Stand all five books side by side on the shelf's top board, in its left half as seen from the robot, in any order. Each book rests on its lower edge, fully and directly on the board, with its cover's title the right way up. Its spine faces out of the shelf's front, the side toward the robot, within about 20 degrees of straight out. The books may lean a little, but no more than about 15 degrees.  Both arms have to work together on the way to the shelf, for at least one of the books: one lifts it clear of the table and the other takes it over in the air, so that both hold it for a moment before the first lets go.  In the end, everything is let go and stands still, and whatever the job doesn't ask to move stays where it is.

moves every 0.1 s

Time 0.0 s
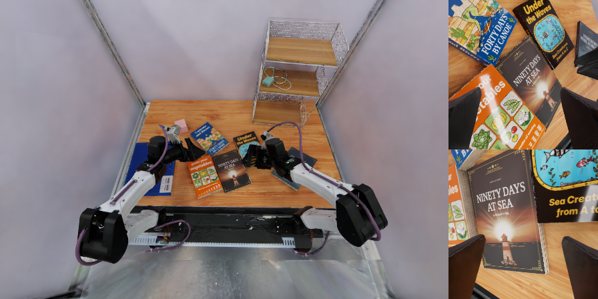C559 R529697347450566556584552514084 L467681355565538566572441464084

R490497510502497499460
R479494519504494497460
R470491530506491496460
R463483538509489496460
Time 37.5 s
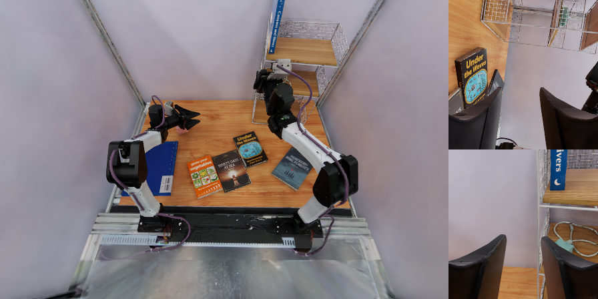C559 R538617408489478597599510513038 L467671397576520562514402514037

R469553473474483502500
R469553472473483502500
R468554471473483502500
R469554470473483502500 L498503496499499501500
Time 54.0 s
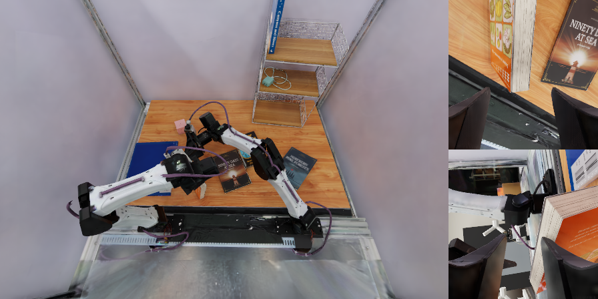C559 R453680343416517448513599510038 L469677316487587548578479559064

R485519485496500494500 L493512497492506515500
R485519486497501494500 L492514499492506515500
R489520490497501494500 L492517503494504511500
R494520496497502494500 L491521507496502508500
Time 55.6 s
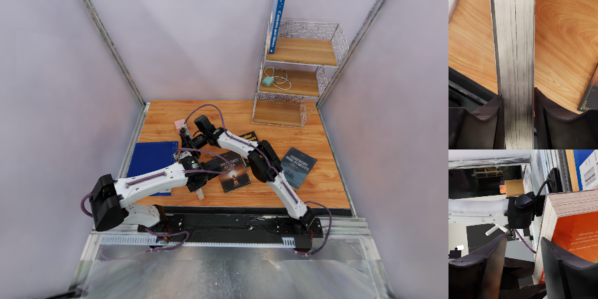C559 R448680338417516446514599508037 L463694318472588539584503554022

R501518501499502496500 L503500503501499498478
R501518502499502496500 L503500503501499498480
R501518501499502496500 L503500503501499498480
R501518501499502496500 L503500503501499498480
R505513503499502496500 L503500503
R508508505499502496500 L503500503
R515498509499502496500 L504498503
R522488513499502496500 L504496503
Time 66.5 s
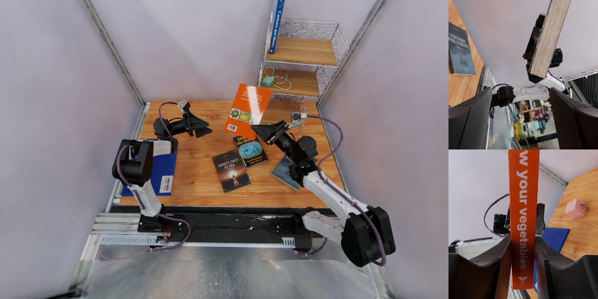C559 R528638358437482575529584545021 L483655370597485521490404475060

R525484513501524478490 L492505504496503501500
R526483512502524477490 L496505504497502500500
R525481510503523477490 L497506506
R525478510504522477490 L497506507
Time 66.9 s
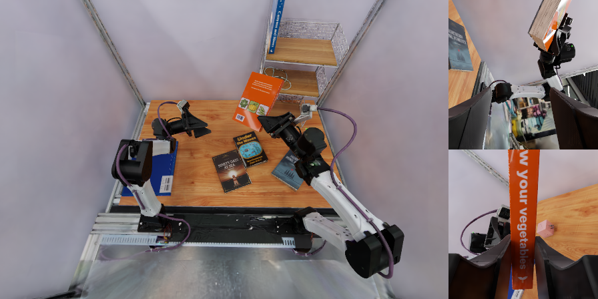C559 R535629362451488586553574541021 L483654369597485518489403476060

R526475510504522478490 L497508508
R526474510505522478490 L497507507
R526471510506522478490 L498505505
R526471511507522478490 L499501502
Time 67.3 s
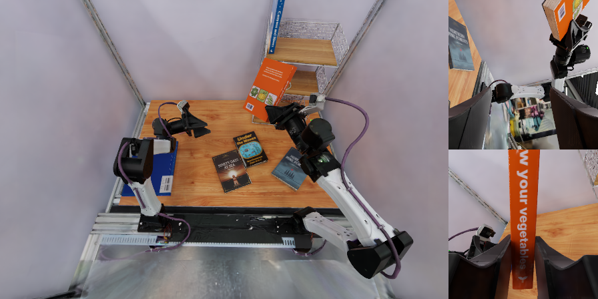C559 R541618365467488594573559534021 L482656371597485519490403478060

R526472513506523478490
R525475516506523478490
R525476517505523477490
R525475517505522477490
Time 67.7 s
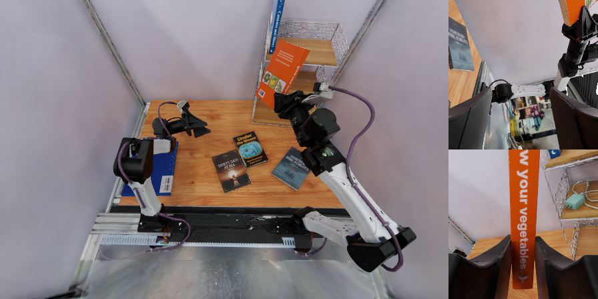C559 R548607369484484597589541521021 L482656371597485519490403478060

R526472517506522477490
R525469517506521478490
R524468517507521478490
R522466518508520479490
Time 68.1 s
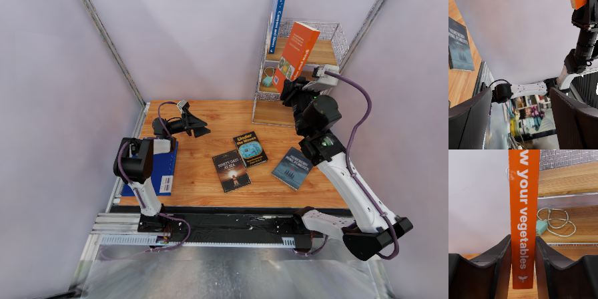C559 R555598374501480598598521503021 L482656371597485519490403478060

R522465518509520479490
R520466522508517482490
R519469524507515485490
R514477519505510490490
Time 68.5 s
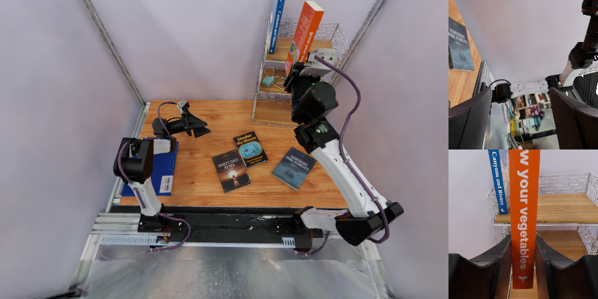C559 R559589381512472595599505489021 L482656371597485519490403478060

R512485519503506493490
R509491518502503496490
R506493520501501497490
R503495519
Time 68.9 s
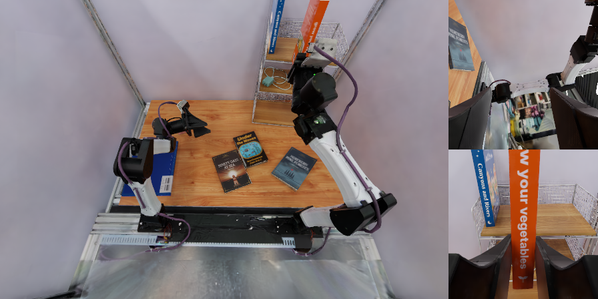C559 R563586387517470594598502483021 L482656371597485519490403478060

R499497516500497498490
R497497514500496498490
R497496512500496498490
R497497512500496499490
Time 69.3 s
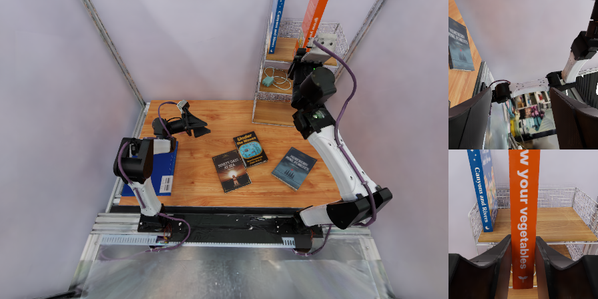C559 R564585390517469594598501482021 L482656371597485519490403478060

R497499513500496499490
R497501513499496499490
R497502510499497499490
R496502507499497499490
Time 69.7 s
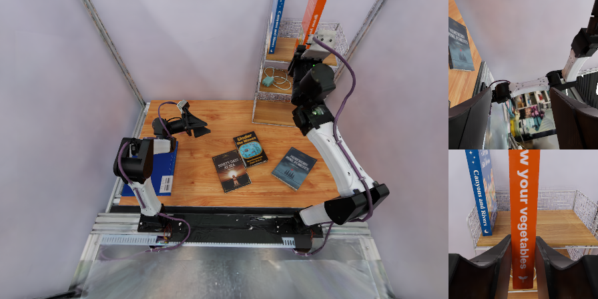C559 R564585393517469593598501482021 L482656371597485519490403478060

R496502504499496499490
R497501503499496499490
R497501503499496499490
R497501503499497499490
R497501503499497499490
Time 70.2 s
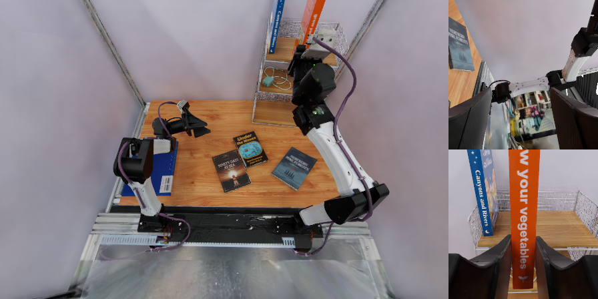C559 R564584393516469594599500483021 L482656371597485519490403478060

R497502502
R498503502
R499504502
R500503502
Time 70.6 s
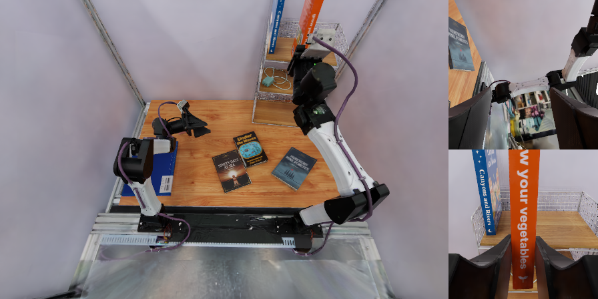C559 R563585393513469594599499486021 L482656371597485519490403478060

R500502501
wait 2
R501498499
R501498499
R501498499
R501498499
R501498499
R501499499
R501498499
R501499499
R501499499
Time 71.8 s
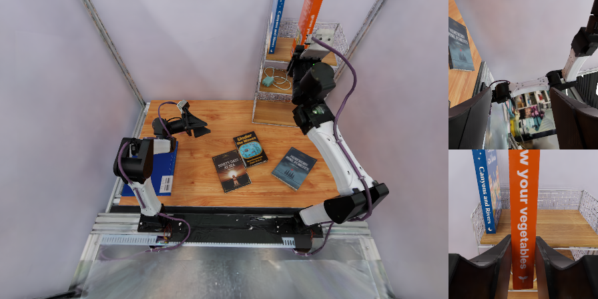C559 R563585394514470594599499486021 L482656371597485519490403478060

R501498499
hold
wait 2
R496502512506500500490
R492505525511500499490
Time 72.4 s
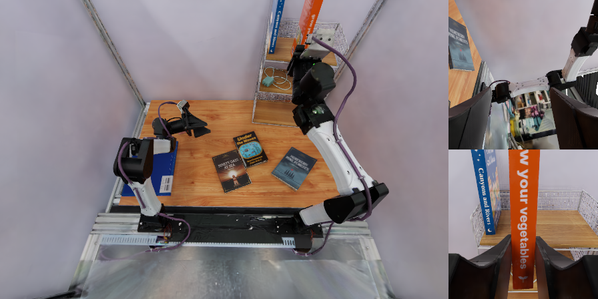C559 R563585394514470594599500485021 L482656371597485519490403478060

R489510538516499498490
R486519546516499496490
R486524549512499495490
R486521547509499494490
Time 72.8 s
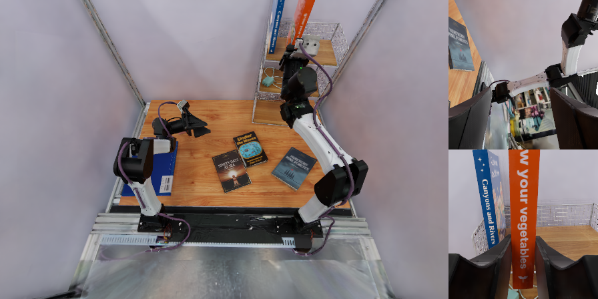C559 R560589408515456588599503484021 L482656371597485519490403478060

R486512543506498495490
R487500539505498496490
R491492533505498497490
R493494530504498498490
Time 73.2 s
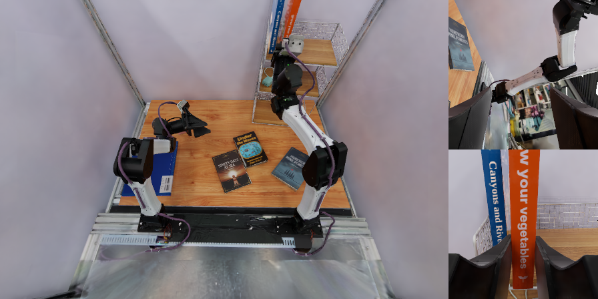C559 R557594421514454587599502485021 L482656371597485519490403478060

R495503528502498497490
R496512528499498497490
R496520524497498496490
R496522518497498497490
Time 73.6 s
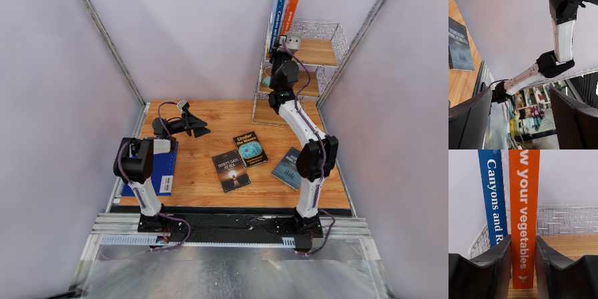C559 R557595429515452586599502484021 L482656371597485519490403478060

R496521511497498497490
R496518506498497497490
R496515503499497498490
R496516503498497497490
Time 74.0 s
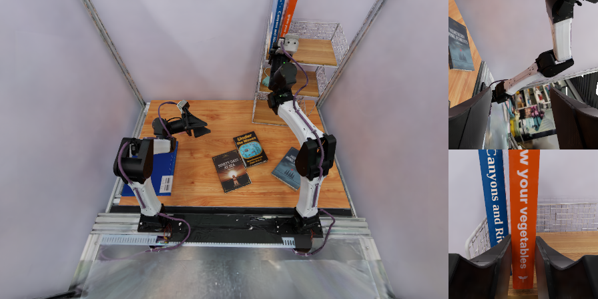C559 R556597430515451586599502484021 L482656371597485519490403478060

R496517504497498497490
R497515504497498497490
R497514503497498497515
R497514504497498497515
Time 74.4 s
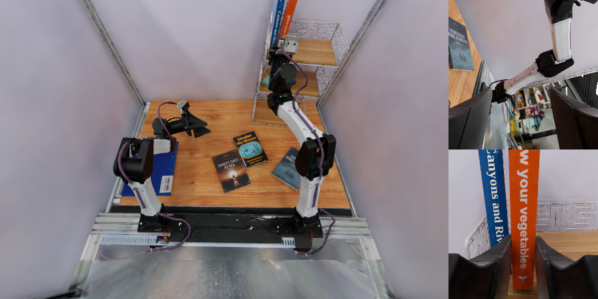C559 R556597430515450585599503485027 L482656371597485519490403478060

R497515504496498497514
R497522507493498497500
R498525509491499497500
R499520507492500497500
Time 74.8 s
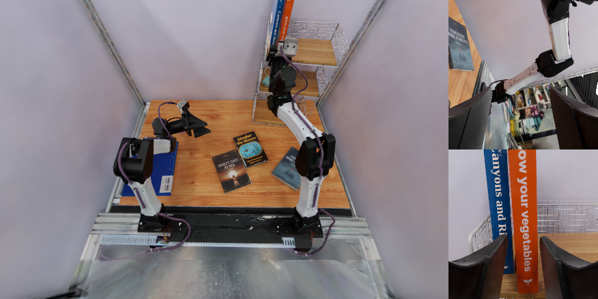C559 R556599430512449585599501487035 L482656371597485519490403478060

R500512504494500498500
R499508497495500499500
R498505489496500499500
R497499474
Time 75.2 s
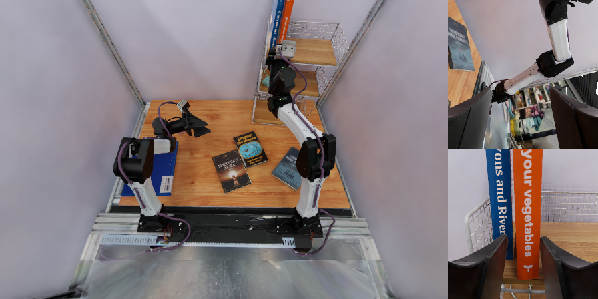C559 R556604430511454588599498487035 L482656371597485519490403478060

R495492462
R496487459503501501500
R493483460505501502500
R493484473505501502500
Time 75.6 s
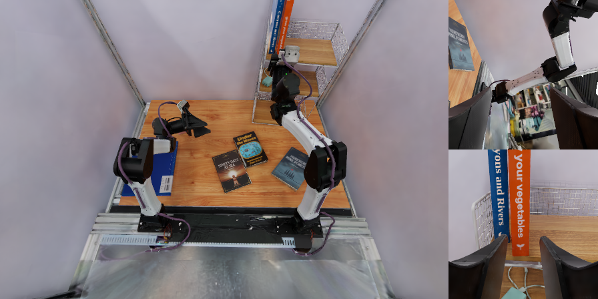C559 R556602420510455589599498488035 L482656371597485519490403478060

R495490484504502502500
R497495494503502502500
R496499497
R495499497502501501477
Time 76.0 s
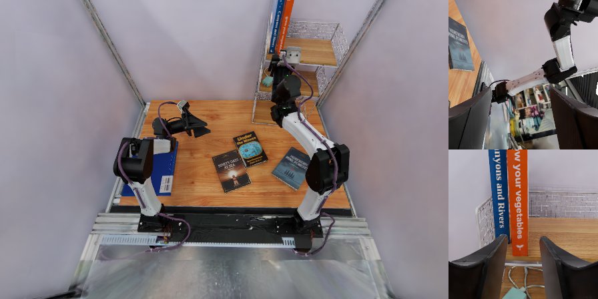C559 R556601418511454588599499487035 L482656371597485519490403478060

R495498497502501501477
R495499498501501501483
R497500499
hold
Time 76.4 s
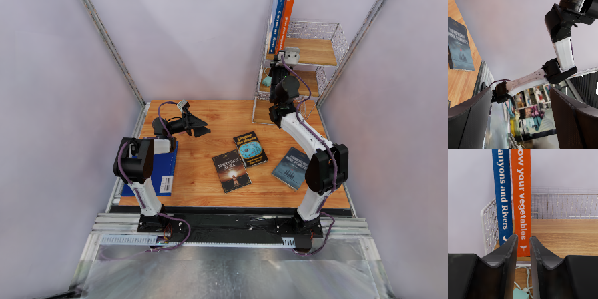C559 R554600417512453587599500486012 L482656371597485519490403478060

hold
R500501502
R501502508
R501502514
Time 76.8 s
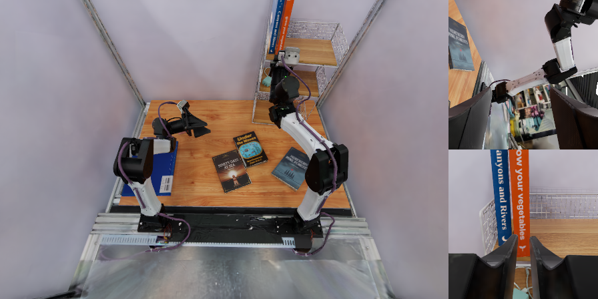C559 R555600416513453587599500486012 L482656371597485519490403478060

R502501523
R504501530
R503504529
R506507528
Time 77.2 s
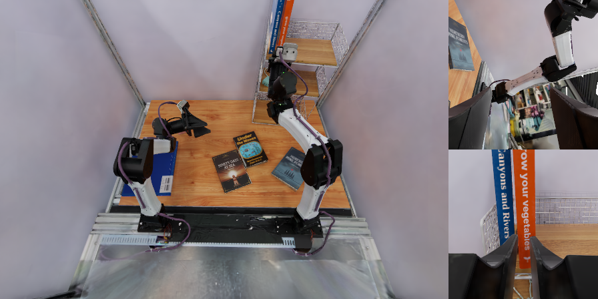C559 R554599422513452586599501485012 L482656371597485519490403478060

R506506524
R504503522
R503503520
R503504517
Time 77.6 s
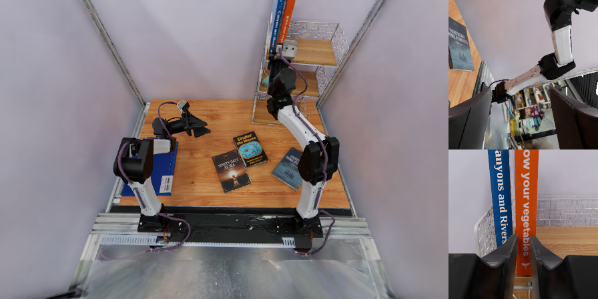C559 R555599426514451586599500485012 L482656371597485519490403478060

R504506517
R504507518
R505507520
R504507518
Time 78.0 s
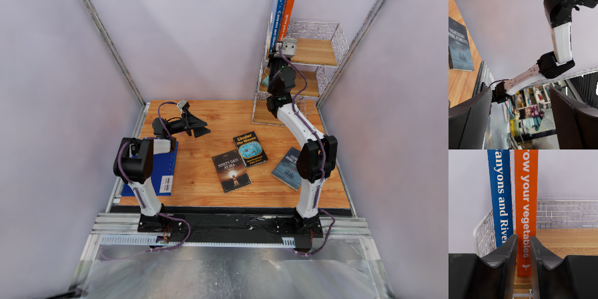C559 R555599428514451586599500485012 L482656371597485519490403478060

R504508515498498499500
R504508513497498499500
R504508512497498499500
R504508511497498500500
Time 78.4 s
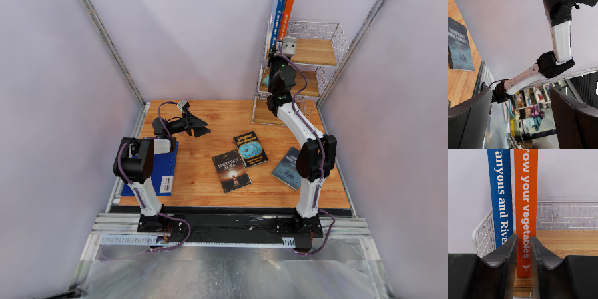C559 R555598429513451586599500485012 L482656371597485519490403478060

R504508511
R504508510
R502508507
R500507505
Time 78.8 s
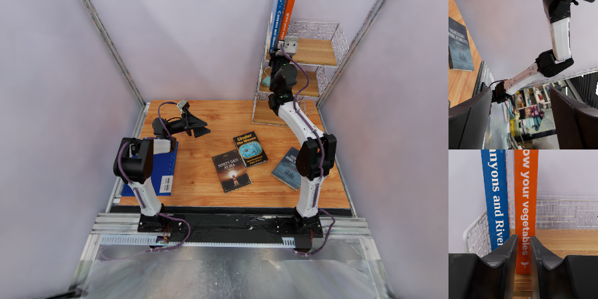C559 R556599431512452587599500486012 L482656371597485519490403478060

R499504502
hold
hold
hold
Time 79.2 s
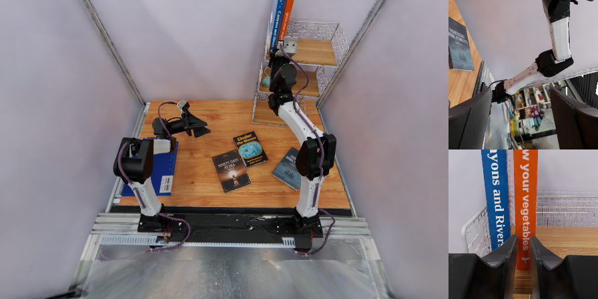C559 R556601432512454588599500487012 L482656371597485519490403478060

R500498499
R500498499
R500498499
R500498499
R500498499
R500498499
R500498499
R500498499
R500498499
R500498499
R500498499
R500498499
R500498499
R498498485
R496498471
R495502459
R494494449500500501500
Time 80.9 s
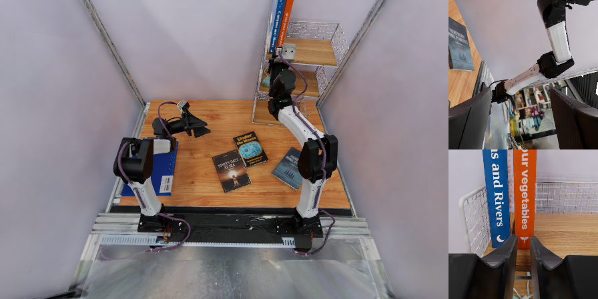C559 R556607428511457590599498487012 L482656371597485519490403478060

R494493450499498502488
R497501457496496503488
R500518469491494504494
R500534478486492505500
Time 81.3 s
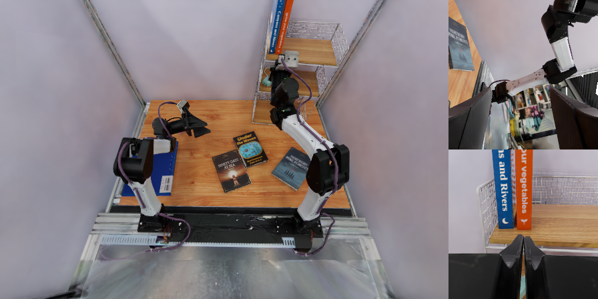C559 R555608417509461591599500490000 L482656371597485519490403478060

R497544484482490506500
R496550485480489506500
R496550484480488506500
R499549483480489506500
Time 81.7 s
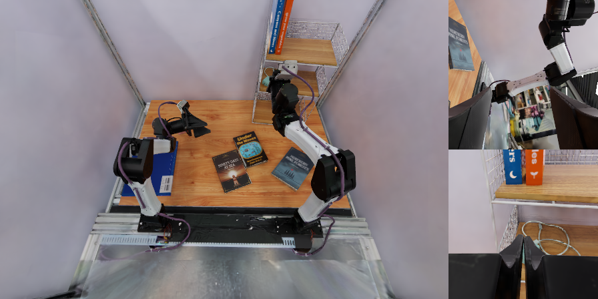C559 R553622415502478597600504499000 L482656371597485519490403478060

R501548483480489506500
R501548483480489506500
R499549482480488506500 L502503501500500502500
R499551481480488507500 L504506501499499503500
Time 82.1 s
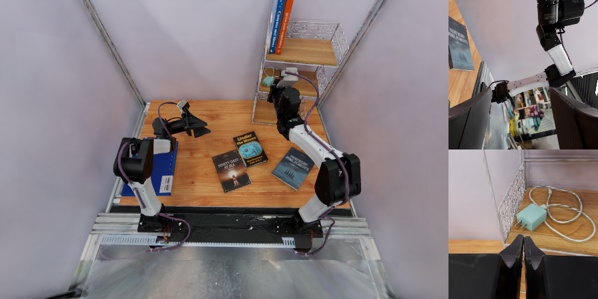C559 R553636412493495600599509507000 L482657371597486519490403479060

R498550480480489507500 L511515504497497507467
R498550480480489507500 L517523504496495511467
R498548480480489507500 L523529506495493515475
R498547479480489507500 L527535507495492517500
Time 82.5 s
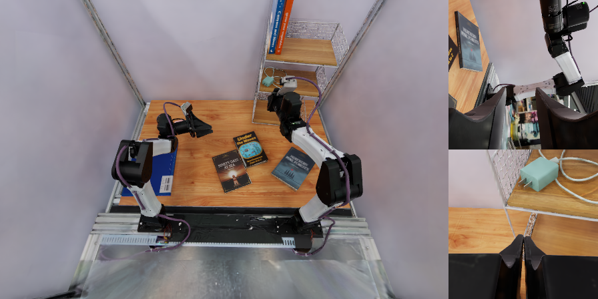C559 R552651409483513598598516514000 L486663373597496524499401485028

R499548478480489506500 L527542509494491519500
R498550478480489506500 L525545511493491520500
R497553478479488506500 L524542513494491521500
R497555479478488506500 L525537514496491521500
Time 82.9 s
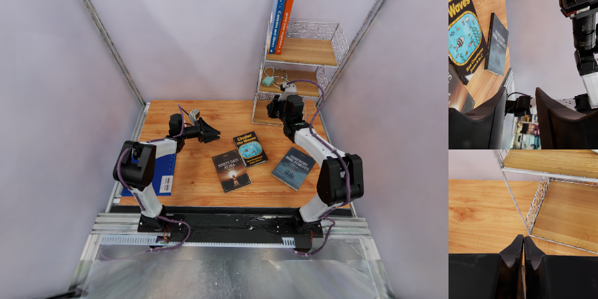C559 R552662406473527592595524521000 L494677374593516531518402498028

R497559480477488506500 L525535515497491520500
R496565480476489506500 L525538515496492520500
R496565479476489506500 L525542516494492520500
R496563478476489506500 L524544516493491520500
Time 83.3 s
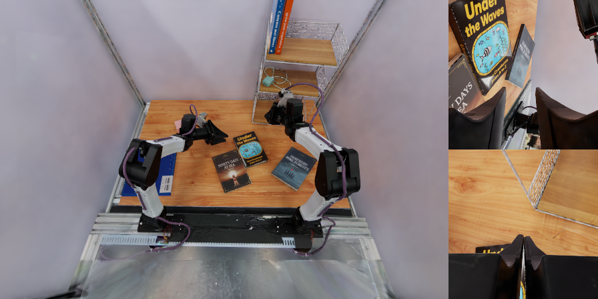C559 R552677403463542583591533524000 L502688377586536537536407506028

R496560477477489506500 L524543515494491520500
R497556477478489506500 L523539514494492519500
R497540481483491505500 L517527513497494514500
R497532483486492504500 L512519512498496511500
